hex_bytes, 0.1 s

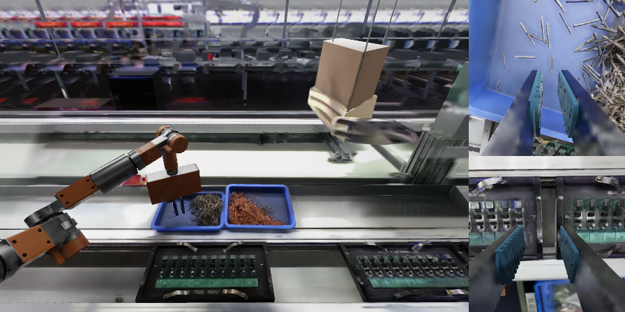R 680 496 347, 0 96 26, 100 0 1, 33. L -190 560 552, 0 100 0, 92 0 40, 14. Base. Camera 607, 0 53 85, 100 0 0

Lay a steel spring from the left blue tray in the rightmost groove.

8008008008008008009E8803801815800800800D74800800800
